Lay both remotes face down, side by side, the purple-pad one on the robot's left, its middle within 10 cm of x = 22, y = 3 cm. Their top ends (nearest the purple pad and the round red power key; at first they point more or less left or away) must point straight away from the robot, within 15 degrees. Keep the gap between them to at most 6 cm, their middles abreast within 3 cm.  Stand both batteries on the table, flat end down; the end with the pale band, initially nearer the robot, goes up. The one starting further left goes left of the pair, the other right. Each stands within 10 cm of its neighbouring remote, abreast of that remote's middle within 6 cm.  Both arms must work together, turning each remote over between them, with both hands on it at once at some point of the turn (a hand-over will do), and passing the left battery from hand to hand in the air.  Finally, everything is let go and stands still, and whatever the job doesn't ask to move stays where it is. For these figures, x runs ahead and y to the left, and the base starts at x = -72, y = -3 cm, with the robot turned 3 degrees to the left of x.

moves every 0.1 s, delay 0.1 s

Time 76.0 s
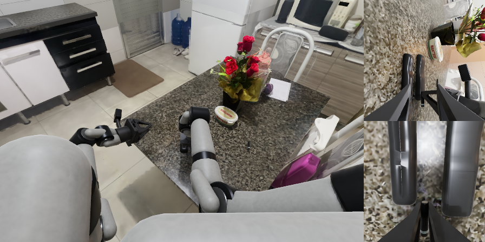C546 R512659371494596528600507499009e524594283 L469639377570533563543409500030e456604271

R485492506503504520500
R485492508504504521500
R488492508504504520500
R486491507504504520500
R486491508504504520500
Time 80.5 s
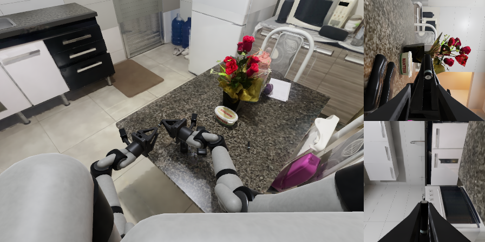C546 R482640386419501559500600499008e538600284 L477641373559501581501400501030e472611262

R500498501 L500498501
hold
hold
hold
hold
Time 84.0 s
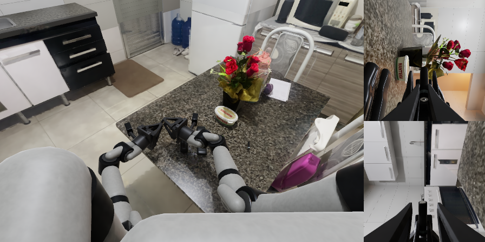C546 R483640386419500559501600500031e542601283 L481640381558500581500400500009e473609268

R526501487501498498500 L500501499500502501491
R531503484502496497500 L501502499501504503491
R525502489502497497500 L500502500501503503491
R520502493505494494500 L502503500503507506491
R519502494508490491500 L503506498505511510491
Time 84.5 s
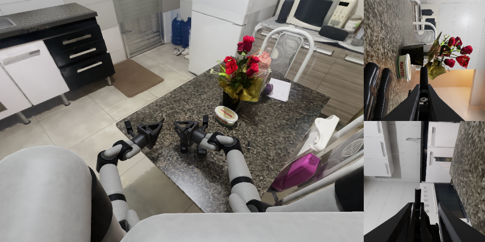C546 R495641381417504555506600502031e549604280 L482640381563501578505400497009e468608269

R524500498510488487500 L500506499506514513491
R524499500510487486500 L497504500506514513491
R521500498510486487500 L498504499506514514491
R523503497510486487500 L498504499506513514491
R524504497510487486500 L499505499506514513491
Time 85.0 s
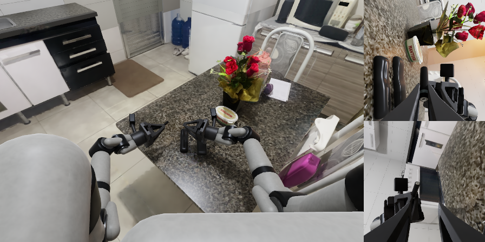C546 R506642380409515538525594523031e563601285 L484642380579511560526405484009e456602274

R523503498510487486500 L499505499506514513491
R522502498510487487500 L498504500506514513491
R523502498510487487500 L498503501506514513491
R524503498510487487500 L498503500506514513491
R524503498509487486500 L498503500507514513491
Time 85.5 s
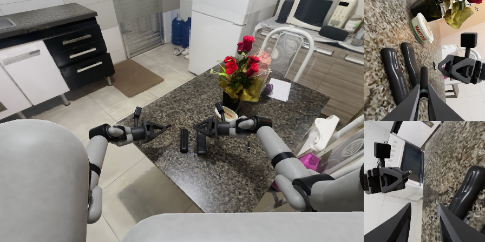C546 R518644379408531522538580546031e575593291 L485645379588526540540415467009e448593282

R524503498509487486500 L498503500507514513491
R523502499510487487500 L499504499506514513491
R523503498510487487500 L500503500506514513491
R523504497509487487500 L499503500506514513491
R523503497509487487500 L499503500506514513491
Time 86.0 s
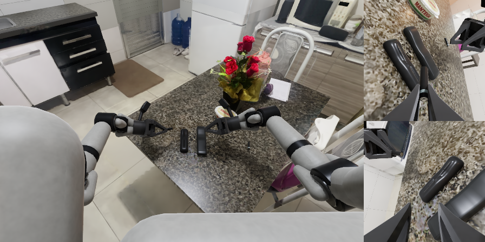C546 R529646379414550510542560568031e583586294 L486647378587543521548430447009e446585289

R523503498509487487500 L499504500506514513491
R523502497509487487500 L500504499506514512491
R523502497509487487500 L500503499506514512491
R523503497509487486500 L501503499506514512491
R521501498509487486500 L502504499506514513491
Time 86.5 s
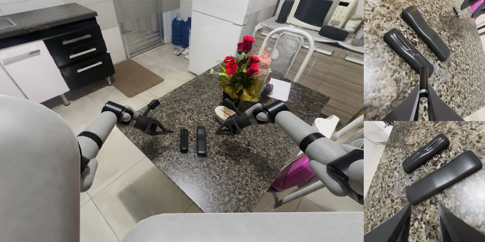C546 R542649378427568503538538584031e589580295 L486649377578562506547448429009e446578294

R519499499509486487500 L503504499505514512491
R521500498509486487500 L504503499505515512491
R520502497509486487500 L503503500506515512491
R518503497509486488500 L503503500506514512491
R514502498508484489500 L502504499505514512491
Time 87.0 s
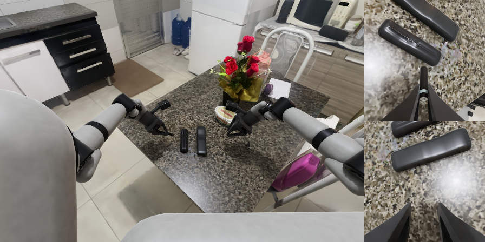C546 R553650378443582501523515596031e594575294 L487651377562578495537465414009e448574297

R511502498507483489500 L502504499505515513491
R509502498507483490500 L503503500506515513491
R511505497506483490500 L503502500506514512491
R513508496505483490500 L502503500506514512491
R511507496506483490500 L503502501506515513491
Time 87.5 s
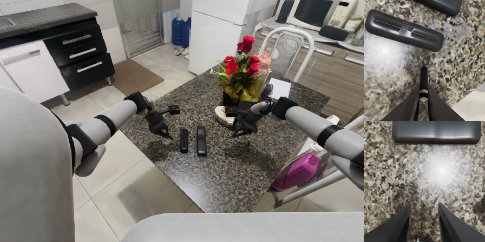C546 R559652378458591499495499600031e596572295 L487655375540591489521479404009e450570300

R510505497506483490500 L504501502506515513491
R510505498507483490500 L505501502507515512491
R512505499507484490500 L504502502507514512491
R512505499507484490500 L504503503507514512491
R512505499507484489500 L504502503507515512491
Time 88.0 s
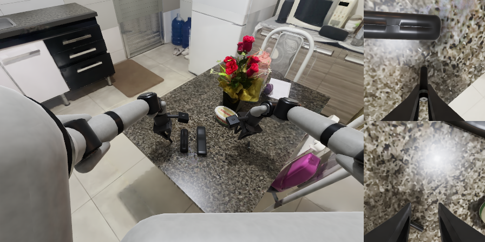C546 R564654376474596500465491593031e596570295 L487657374515598490499490400009e453568301

R511505500507484489500 L504501503507515512491
R511505500508484490500 L504502503507514513491
R510504501508484490500 L504502504507514513491
R512504500507483490500 L505501504507514512491
R510503500507483490500 L503501504507514511491
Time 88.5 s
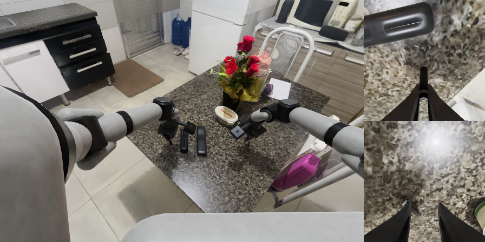C546 R570657376490599507438488578031e598568295 L488658374491600499475497403009e456566303

R508502502508483490500 L502501503505510508491
R510504500508483490500 L504500503504507505491
R507503500508483491500 L504499503503504503491
R507502501508483491500 L503499503
R508502501507484491500 L502499503
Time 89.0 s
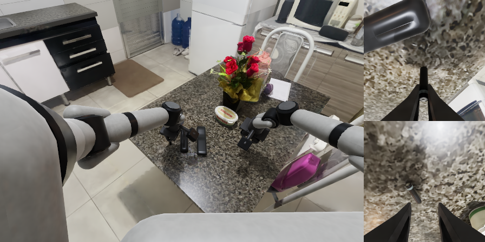C546 R576659376502598519417491555031e599566294 L489659374482598505464498407009e457565303

R507502501507485492500 L501499503
R503501502505489494500 L501499503
R502501502505490494500 L501499503
R502501502505489494500 L501499502
R502501501505489495500
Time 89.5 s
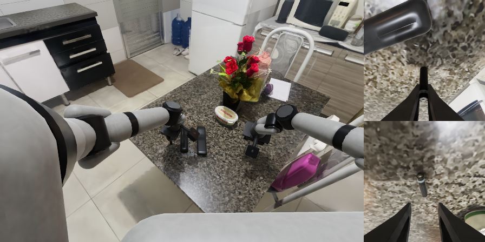C546 R579660376509595529407497536031e601565293 L489658375482598506464499407009e457565303

R503500501504491495500
R501499502504493496500
R498499503503496498500
R496499502
R496499502
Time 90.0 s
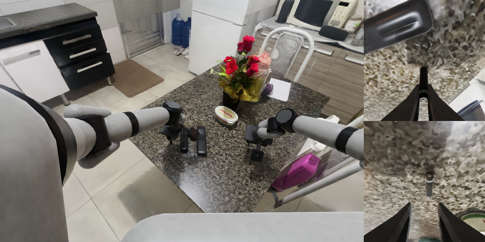C546 R582661376511594533404501528031e602565292 L489658375482598506464499407009e458565303

R496499502
R496499502
R497500501
R498500501
hold
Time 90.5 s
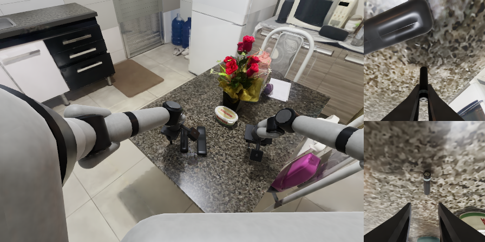C546 R581660376511593534404501527031e602565292 L489658375482598506464499407009e458565303

hold
R499504502 L500504500
R499508503 L500507500
R498513503 L501510500
R499517502 L499513498
R500519499 L500513498
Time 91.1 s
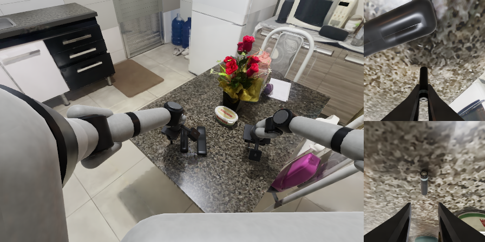C546 R580663378511593536404501526031e600566293 L489660375482598507464500407009e459566304

R499518497 L501510498
R500515497 L501508499
R500512498 L501507499
R501510499 L499506499
R501509499 L500505499
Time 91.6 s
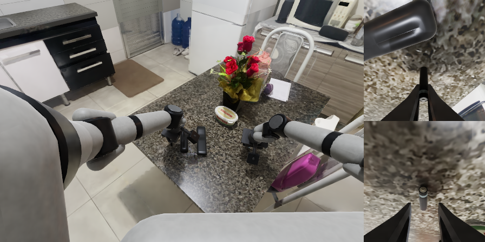C546 R580669377511593535403501526031e597569294 L489663375482598507464500407009e460567304

R501508498 L500505499
R501507498 L500505499
R502506498 L500504498
R502505499 L500503498
R502504499 L500503499
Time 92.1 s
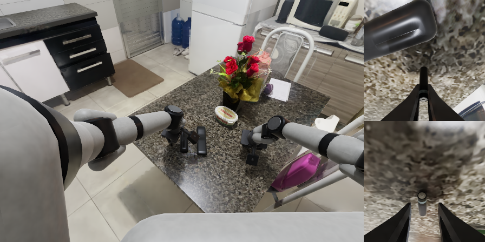C546 R580670378510593535403501526031e596570295 L489663375482598507464500407009e461568304

R501504498 L499503499
R501504498 L500503499
R501504498 L500502499
R501503498499500500475 L500501499499500499525
R501502499500500500475 L500501500499500499525
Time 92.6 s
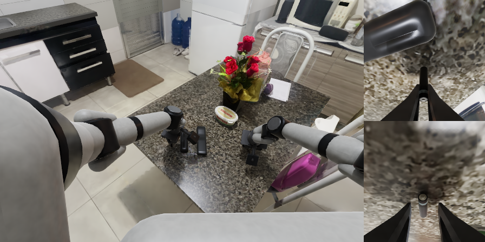C546 R580671377511593535404501526020e595571295 L489664375482598506463499407012e461568303

R500501500500500500487 L499501500500499500521
L499501499500499500505
hold
hold
hold
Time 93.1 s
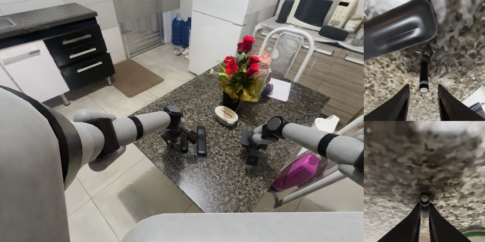C546 R580671377510593535404501526009e596570295 L489664375482598506464499407033e460567303

R500495500 L501495500
R500489500 L502489499
R499480501499502502500 L497478497499500499500
R500474501499503503500 L490467496499499499500
R498479503499505506500 L477467493498496496500
R497489502497507507500 L469474488497495494500
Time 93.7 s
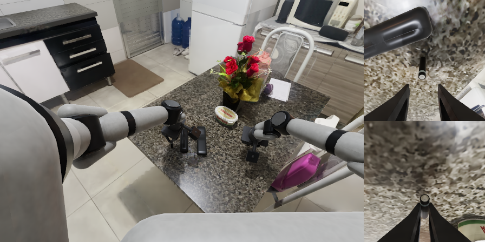C546 R578663378506594533405495530009e598568294 L490653373489599505465501406033e452563301

R495496499496508508500 L464480485496494494500
R495499499496509508500 L464481486497494493500
R494501498496509509500 L467478488498494491500
R494503497495509510500 L467478487497495491500
R496503497496505506500 L477487493499497495500
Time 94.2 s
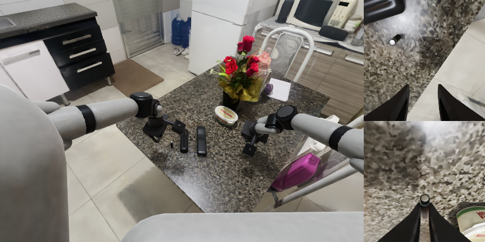C546 R575661378495596528412482544009e599567294 L475644364504600497474498403033e436555294

R494502498496507508500 L482490496500497497500
R489500499495511512500 L488489494499498495500
R489500499494513515500 L491491496500499496500
R489502497493513515500 L490496501
R488503497493513515500
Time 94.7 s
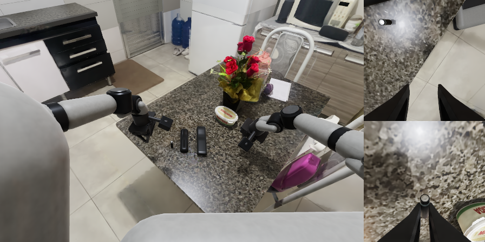C546 R571661378479595523427469561009e597570295 L468641361508600497478499402033e429551289

R486503497493512515500 L503499501
R486502498493512515500 L502499501
R487501498493512515500 L502499501
R487501498494513515500
R487501498494513515500
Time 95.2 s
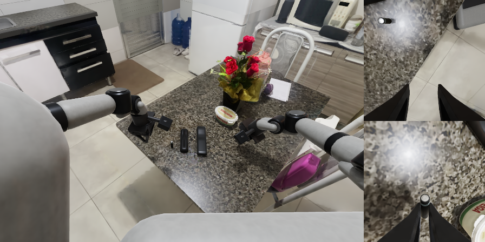C546 R564660378459589520452460578009e595573294 L469641361509600497477499403033e429551289

R488502498493513515500
R488501499493512515500
R488502499493513515500
R487502498494513515500
R488502498494512515500
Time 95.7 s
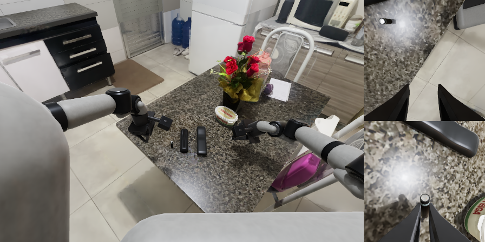C546 R558660379442578523483460590009e594578292 L469640361509600497477499403033e429551289

R488501498494512515500
R486498501494513516500
R486499500494512516500
R486499499494512516500
R485499500494512516500
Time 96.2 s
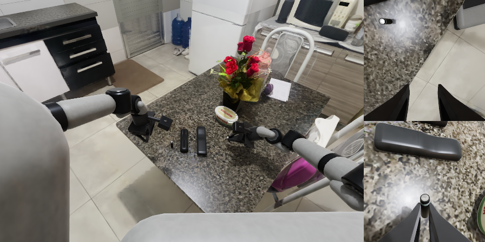C546 R553661379429564531514469594009e594583289 L469640362509600497477499403033e429551289

R485497500495512516500
R486497501495512516500
R486497501495512515500
R489498502495512514500
R490497502497508510500
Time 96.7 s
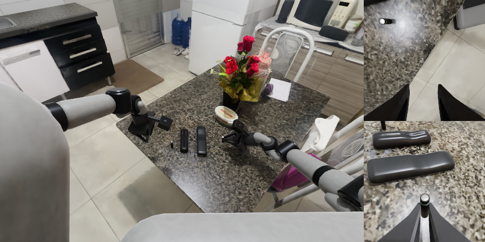C546 R547660378423549541539486591009e593588284 L469640362509600497477499403033e429551289

R492497502498507509500
R491495503498508510500
R490496502497508511500
R491498501497506509500
R494498502498506507500
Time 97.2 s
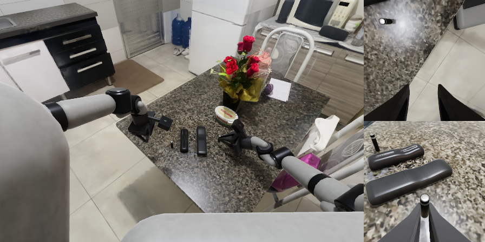C546 R544660378422540548551498586009e591591282 L469640362509600497477499403033e429551289

R496496503500503504500
R496496502
R498496502
R499497501
R498497501
R498497501
R498497501
R499498501
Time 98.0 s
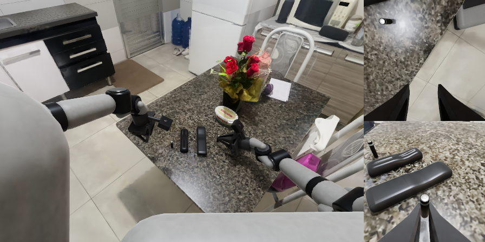C546 R543659379422538550554500584009e591593281 L469640362509600497477499403033e429551289

hold
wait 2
R500505500
R500509500
R500513499
R499514497499500500500
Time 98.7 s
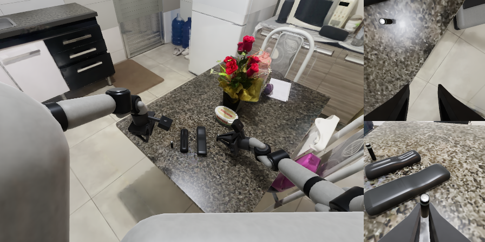C546 R543661379422537551555500584009e589593281 L469640362509600497477499403033e429551289

R499510499
R498508499
R499508497
R500506498
R500505499
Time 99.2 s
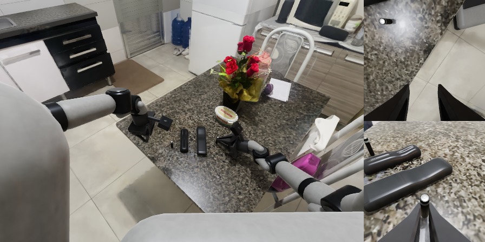C546 R543663380422536552555500583009e586594282 L469640362509600497477499403033e429551289

R500506498
R499503499500499499526
R500502499500499499526
R500502499500499499518
R500502499
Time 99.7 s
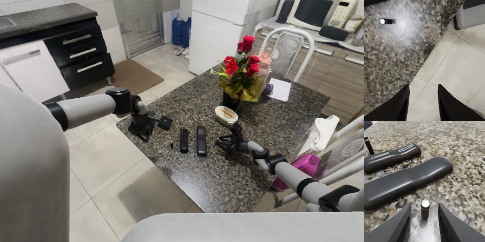C546 R543664379422536552555500583033e586594283 L469640362509600497477499403033e429551289

R500502499
R500502499
R500503499
R502497499
R503491498
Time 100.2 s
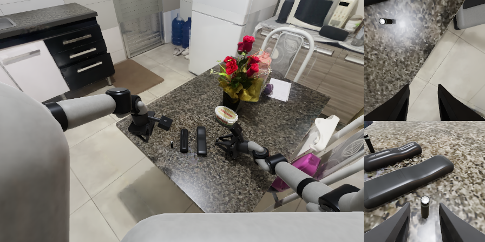C546 R543664379422537551554500584033e588593282 L469640362509600497477499403033e429551289

R512480494499502499500
R520475489498503498500
R519487490498503498500
R524492488497504496500
R524489484495505495500
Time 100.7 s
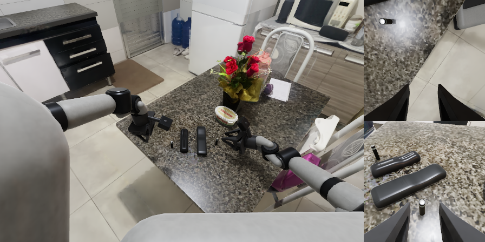C546 R549655376424540552556500583033e600588276 L469640362509600497477499403033e429551289

R528483482495505494500
R531487485495506494500
R526490486496505495500
R519495486496504496500
R515497488497504497500
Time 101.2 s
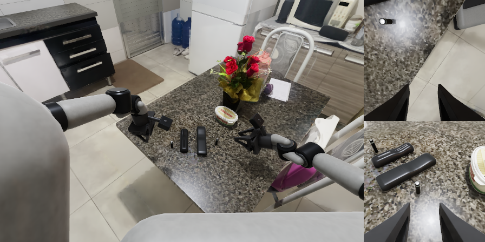C546 R561646370432549554562500579033e612578270 L469640362509600497477499403033e429551289

R512496491497503497500
R508498492498502498500
R506498494498502499500
R505498495498502499500
R505499494
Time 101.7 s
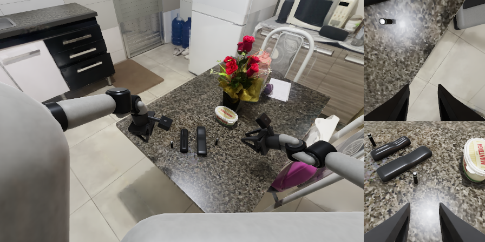C546 R565644368435553554564500577033e616573268 L469640362509600497477499403033e429551289

R506499495499502499500
R506498495499503499500
R504499495
R502501496
R500503497
